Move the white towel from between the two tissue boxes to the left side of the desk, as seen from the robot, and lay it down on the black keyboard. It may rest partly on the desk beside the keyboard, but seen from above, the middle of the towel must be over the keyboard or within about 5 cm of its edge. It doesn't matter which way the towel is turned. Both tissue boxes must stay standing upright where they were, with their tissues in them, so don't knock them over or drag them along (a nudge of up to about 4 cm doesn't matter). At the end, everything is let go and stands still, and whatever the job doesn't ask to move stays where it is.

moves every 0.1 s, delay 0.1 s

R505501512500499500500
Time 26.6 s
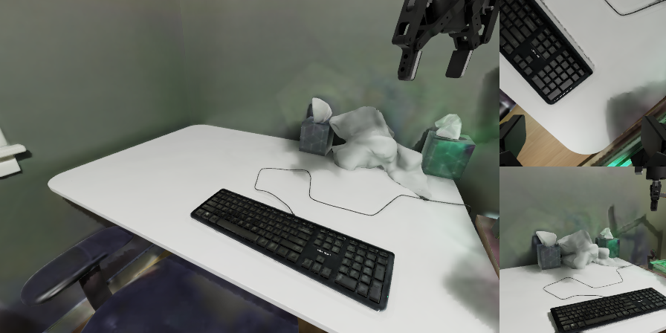C526 R567512343501600501596499529085

R510503523500498500500
R516505537500497500500
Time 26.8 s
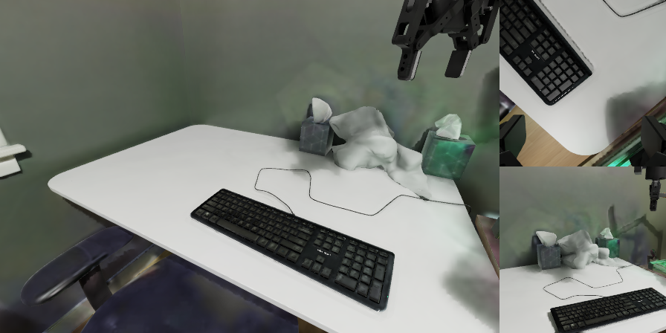C526 R568512346501600501595499531085

R518506543500496500500
R522508552499495500500
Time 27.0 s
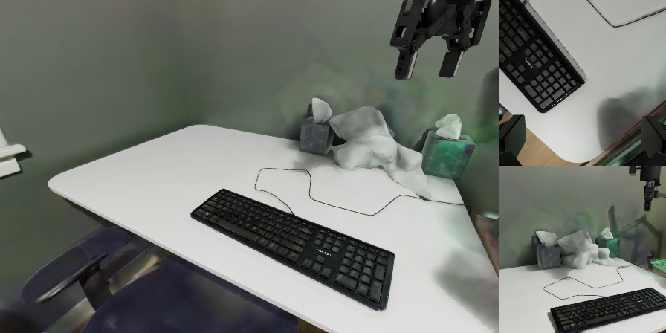C526 R570512352501600501595499532085

R524508557499495500500
R526509561499495500500
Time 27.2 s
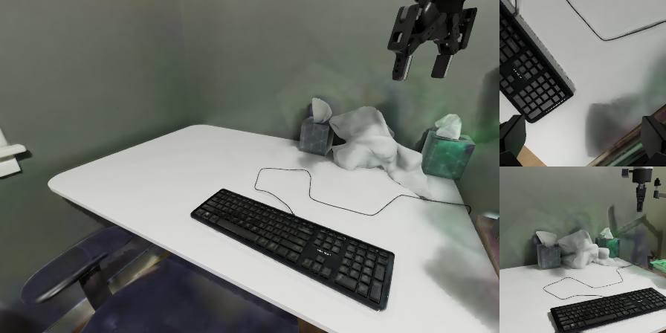C526 R575514364501600501593499536085

R526508562500495500500
R526509563500494500500
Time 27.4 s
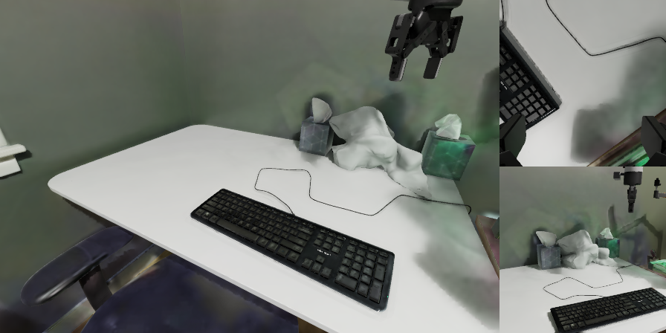C526 R580515376501600501592499539085

R526509563499494500500
R527509563499494500500
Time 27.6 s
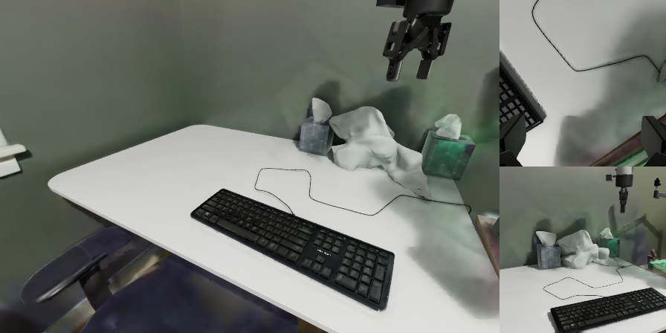C526 R584517387501600501591499543085

R527509563499495500500
R526509563500495501500
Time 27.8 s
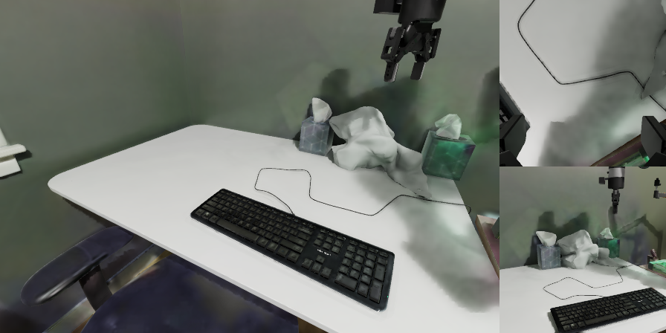C526 R589518399501600501589499546085

R526509563499495501500
R527509562499494501500
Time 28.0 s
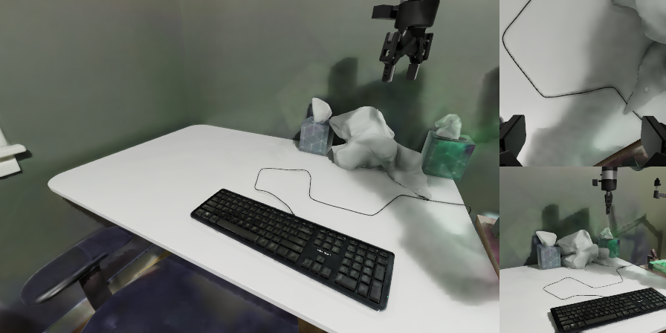C526 R592519408500600501588499548085

R527509562499494500500
R527509562500494500500
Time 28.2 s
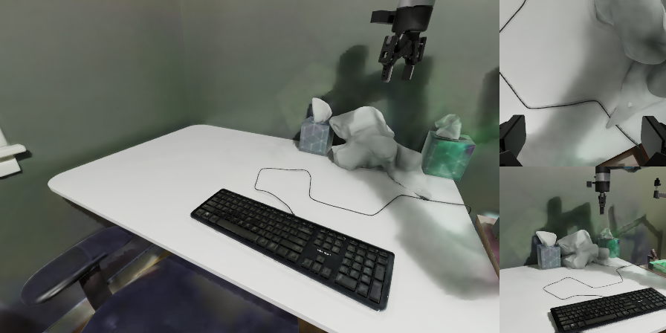C526 R598521422500600500585500552085

R526510563500495500500
R525509559500495500500
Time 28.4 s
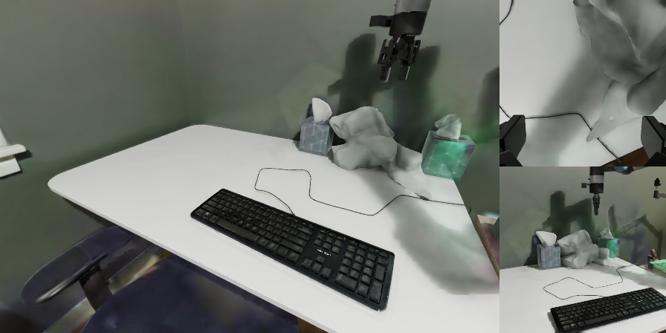C526 R603522434500600501584500555085

R524509556499496500500
R521508547
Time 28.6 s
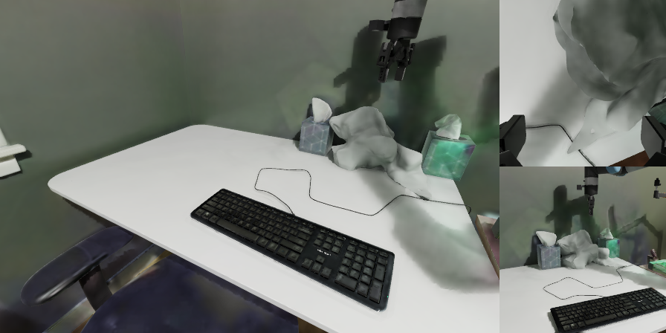C526 R607523444500600501582500557085

R518508541
R514507531
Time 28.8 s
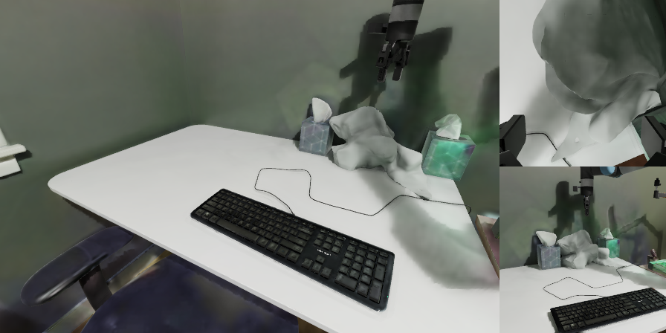C526 R610524452500600500582500558085

R512506526
R507505514
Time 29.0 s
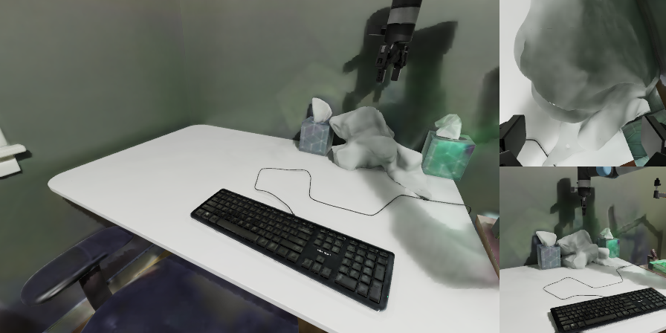C526 R612525458500600501582500558085

R503503505
R501503499
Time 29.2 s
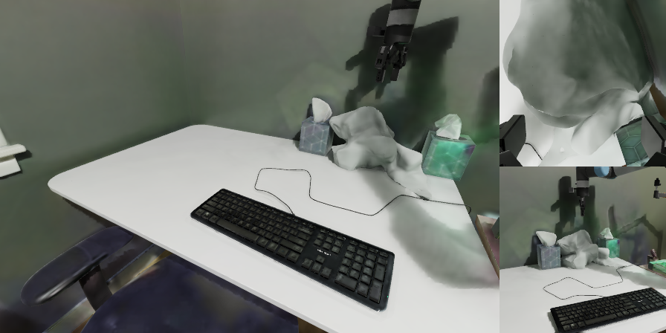C526 R613525459500600500582500558085

R501503499
R501502499
R501502499
R501502499
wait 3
R498512501497499504500
R496522503495498507500
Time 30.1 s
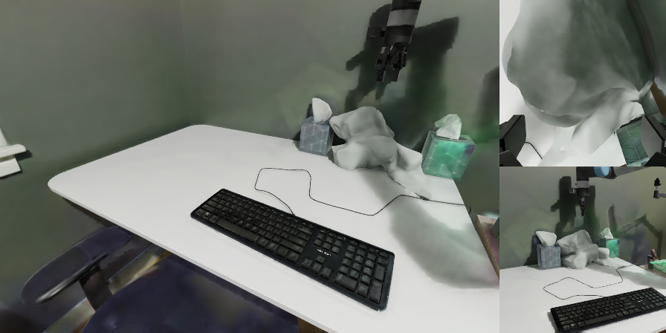C526 R613526459499600499582501558085

R493535505492497512500
R492539506491497513500
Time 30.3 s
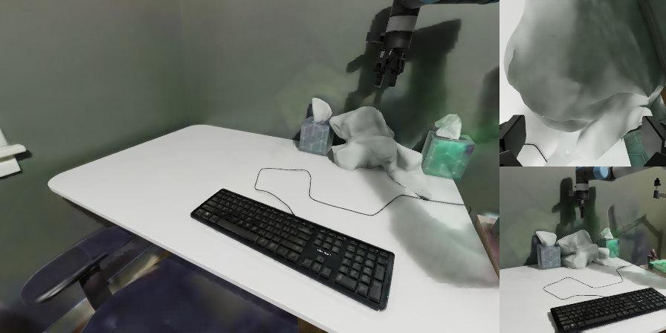C526 R612532460493600494580509559085

R492542504492498511500
R492542502495499507500
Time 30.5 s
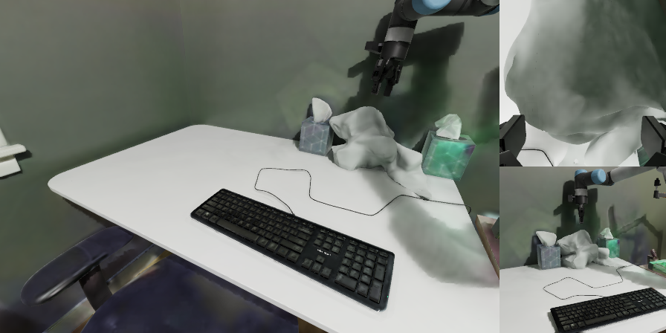C526 R610540461485598488578520560085

R493537499498500503500
R494532498
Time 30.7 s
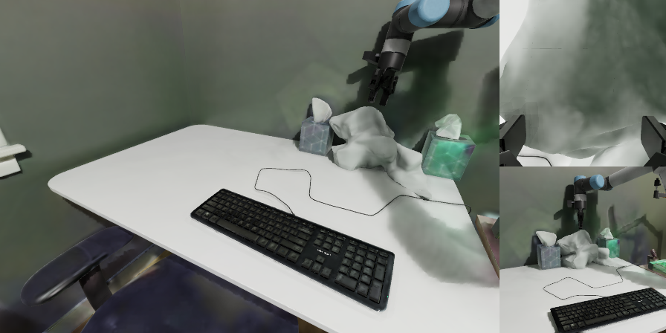C526 R609548460482597486577523559085

R496523497
R496519497
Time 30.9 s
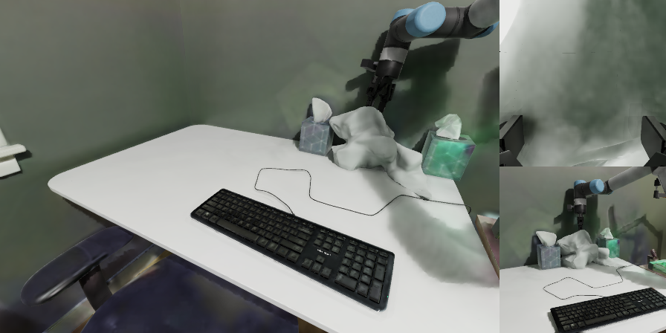C526 R609552460482597486577523559085

R496516498
R495516498
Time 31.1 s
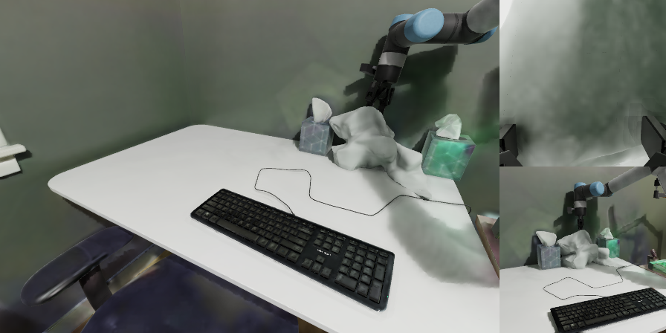C526 R608555460482597486577523559085

R496510499
R497505499
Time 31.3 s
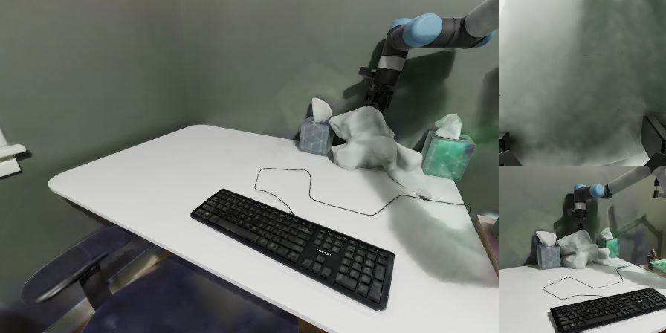C526 R608557459482597486577523559085

R498501499
R498500499
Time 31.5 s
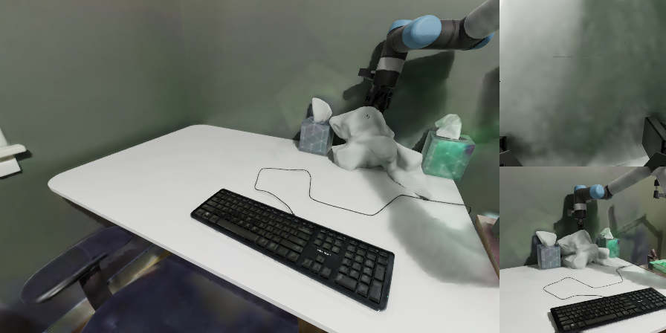C526 R608557459482597486577523559085

R498500500
R498500500
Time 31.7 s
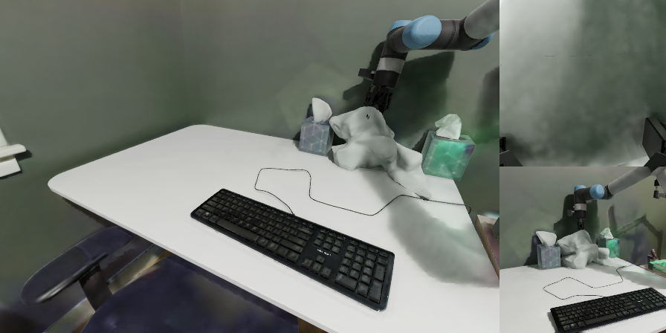C526 R608558459482597486577523559085

hold
hold
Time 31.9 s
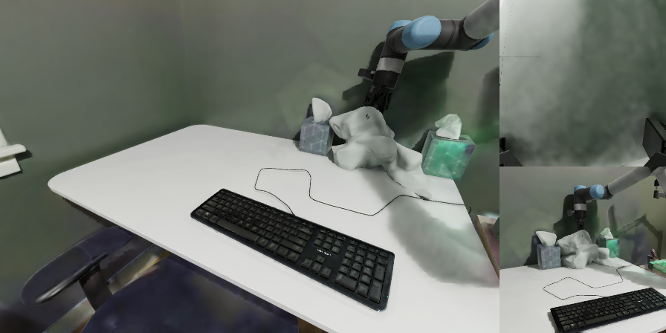C526 R608558459482597486577523559085

R499499500500500500460
R499499500500500500460
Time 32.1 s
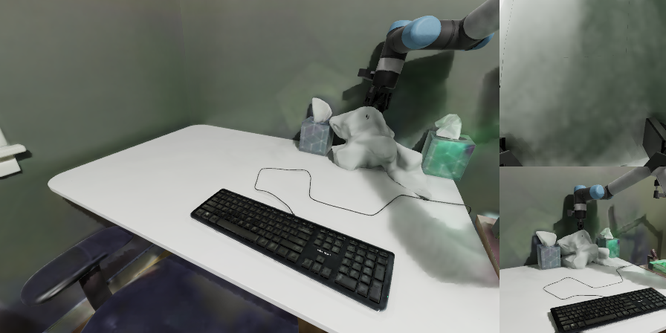C526 R607558459482597486577523559083

R499499500500500500460
R500500500500500500460
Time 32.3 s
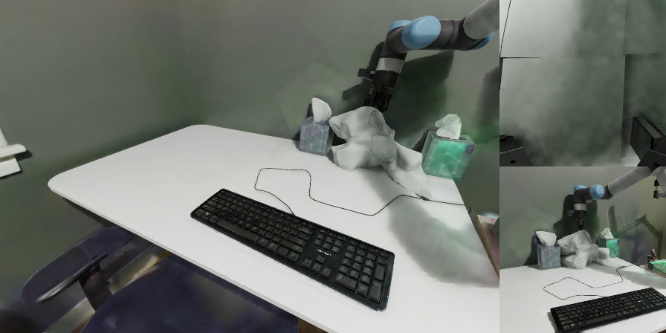C526 R607558459482597486577523559053

R500500500500500500460
R500500500500500500460
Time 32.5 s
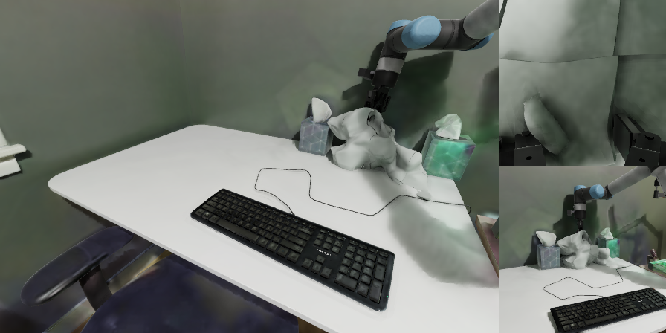C526 R607557459482597486577523559044

R500500499500500500460
R500500499500500500460
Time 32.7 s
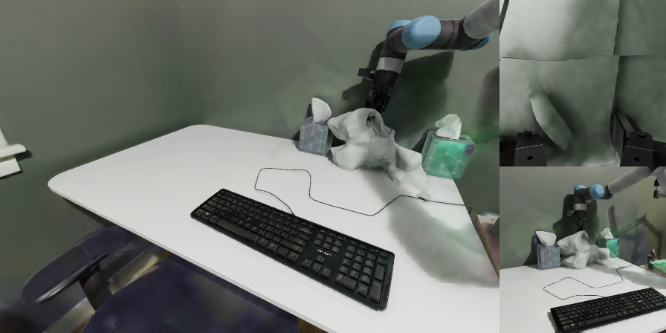C526 R607557460482597487577522559042

R500501499500500500460
R500501499500500500460
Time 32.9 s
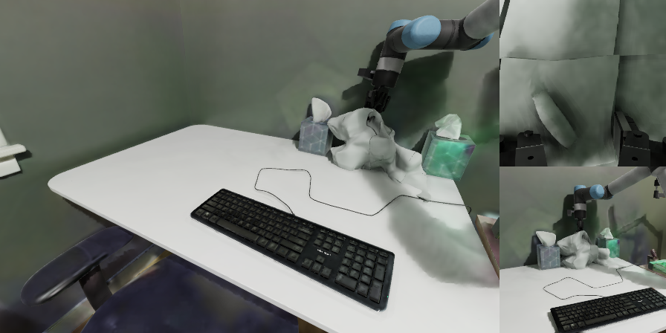C526 R607557460482597487577522559042

R500501499499500500460
hold
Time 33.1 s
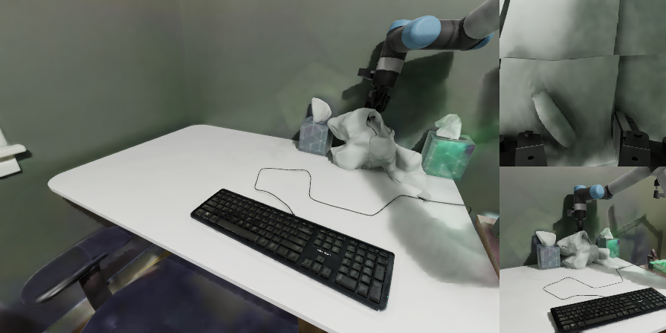C526 R607557460482597487577522559042

hold
hold
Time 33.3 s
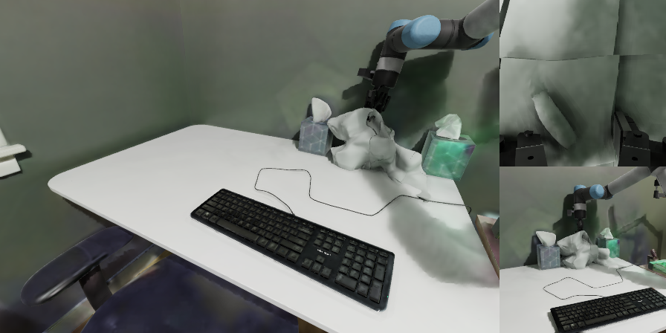C526 R607557460482597486577523559042

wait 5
R501492498
R502483497
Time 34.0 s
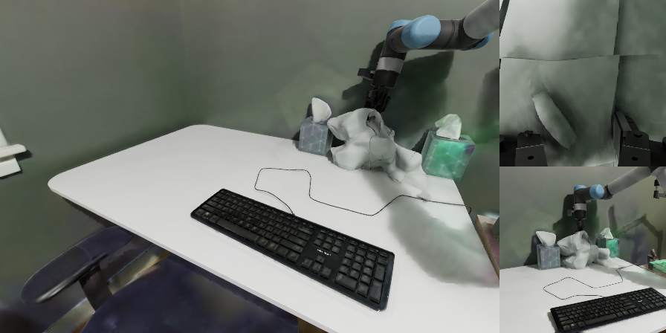C526 R607557459482597486577523559042

R504470495
R505462495
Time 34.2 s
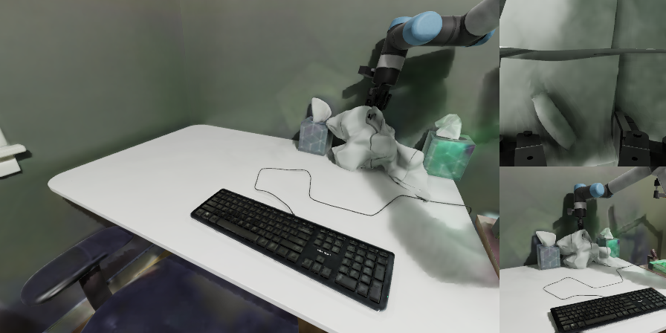C526 R607553458482597485577523559041

R501456488501500500460
R496455482501500500467
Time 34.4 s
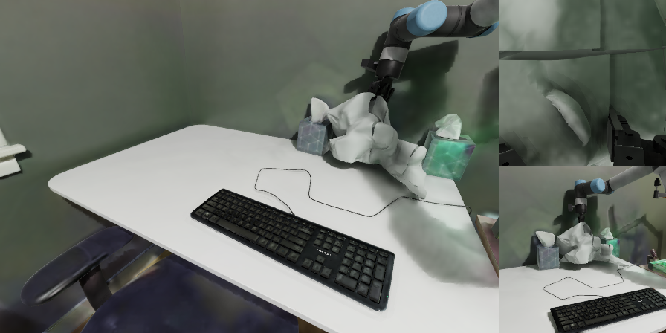C526 R608546457482597485577524559022

R489462474501500500478
R484469470501500500478
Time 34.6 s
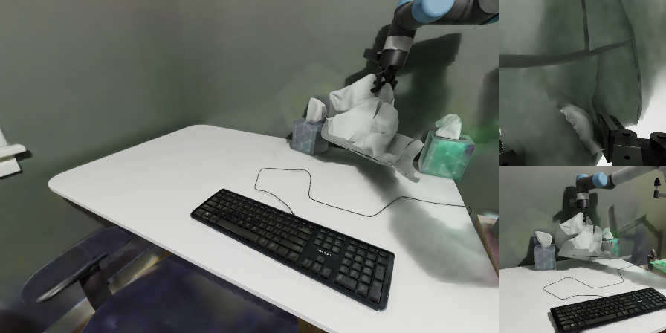C526 R606539452482597485577523559022

R482479471501500500478
R484482474
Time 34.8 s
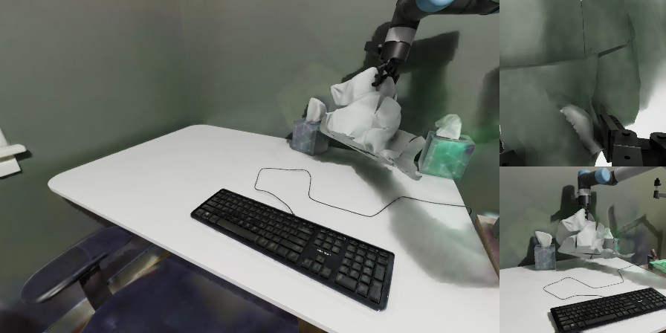C526 R603535446482597486577523559022

R491490485
R497493493
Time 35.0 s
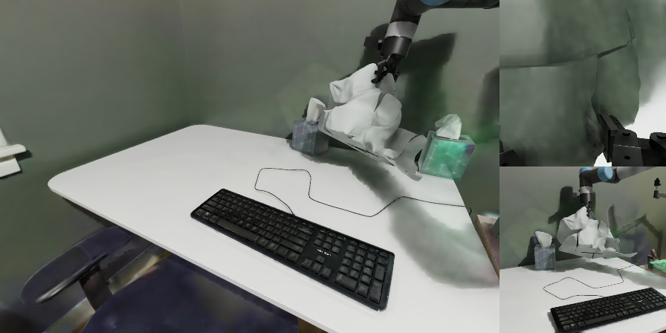C526 R601533443482597486577523559022

R500497500
R500497500
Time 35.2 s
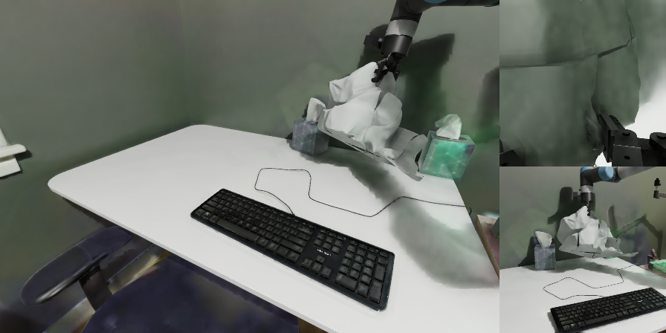C526 R601533442482597486577523559022

R501497501
R501497501
R501498501
R500498500
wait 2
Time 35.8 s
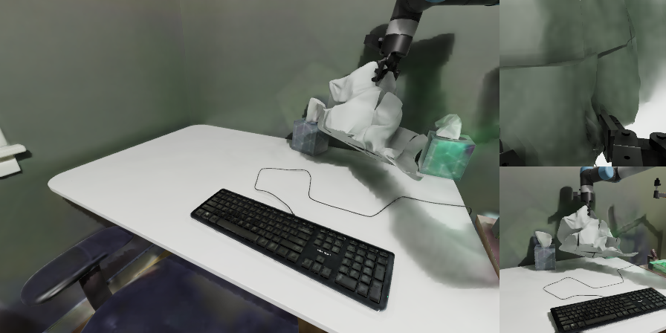C526 R601532442482597486577523559022

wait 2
R492500492
R484500484
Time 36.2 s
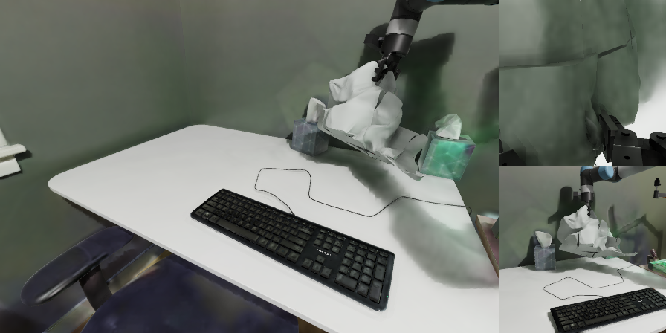C526 R600532442482597486577523559022

R472500473501499499490
R467500468
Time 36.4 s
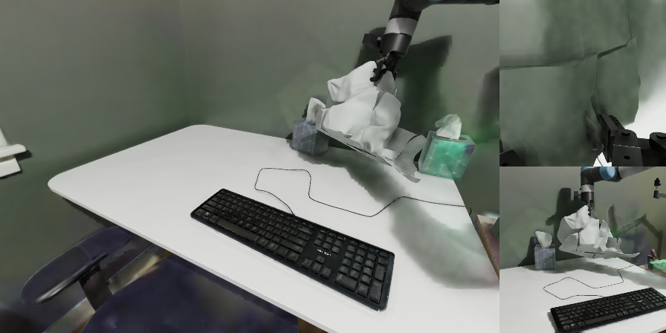C526 R596532438482597487577523559022

R459500460503495497490
R456501456505493495490
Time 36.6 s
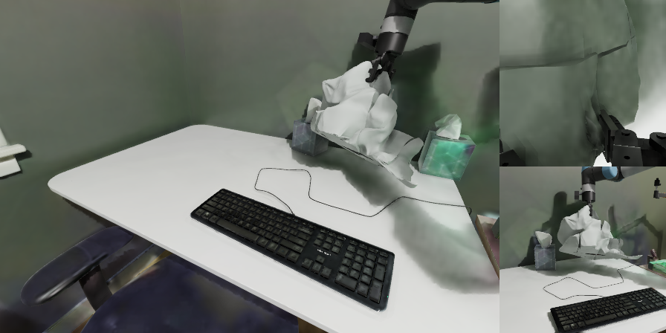C526 R589532431483598487576521561022

R452501452507491493490
R451501451507491493490
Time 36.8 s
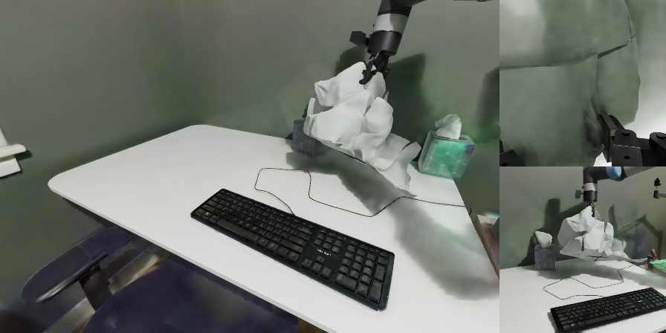C526 R580532422488599491574515566022

R451501450507491493490
R451501451507491493490
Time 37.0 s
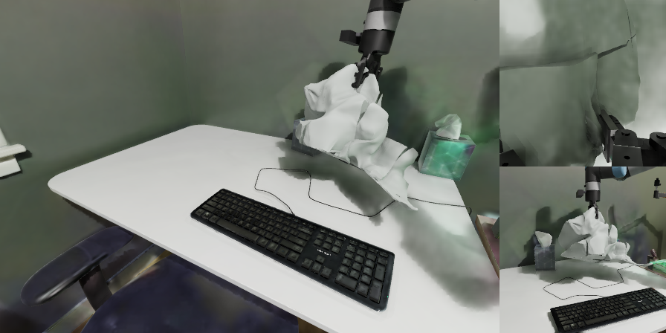C526 R571532413492600495570509571022

R451502451507491493490
R451502451507491494490
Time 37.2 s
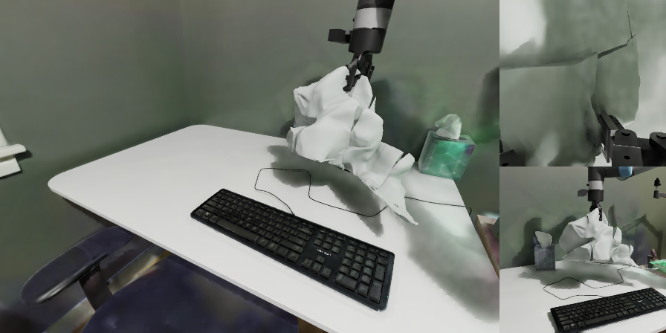C526 R563532405497600499566502575022

R451502450507491494490
R451501451507491493490
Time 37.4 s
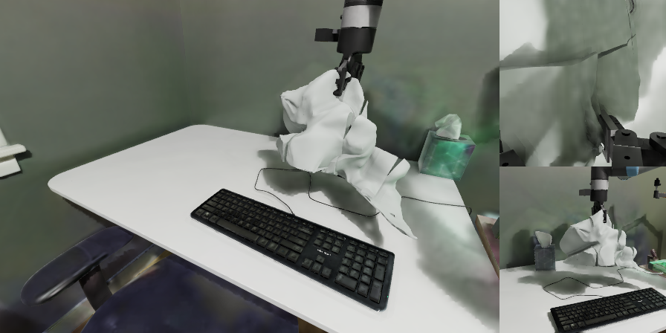C526 R554532396500600504562497579022

R451501451507491493490
R452502451508491493490
